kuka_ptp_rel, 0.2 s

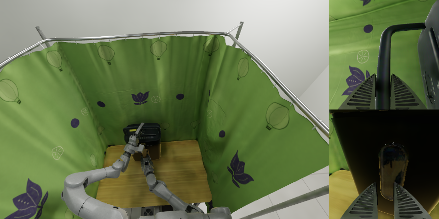R joints -66 5 -49 -89 14 -27 -38, 566 184 183, 87 25 -42, 28 -96 1, 40. L joints -33 67 145 -117 2 26 55, 672 168 501, 88 -43 21, 22 -1 -97, 35. Camera -51 27 1428, 69 -4 -72, -6 -100 -1

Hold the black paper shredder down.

R: PTP_REL {A1 0.71, A2 -0.30, A3 -0.46, A4 0.46, A5 1.06, A6 0.40, A7 -0.50}
R: GRIP(40.4)
L: PTP_REL {A1 2.10, A2 -0.80, A3 -1.76, A4 1.64, A5 0.71, A6 0.66, A7 2.11}
L: GRIP(24.1)
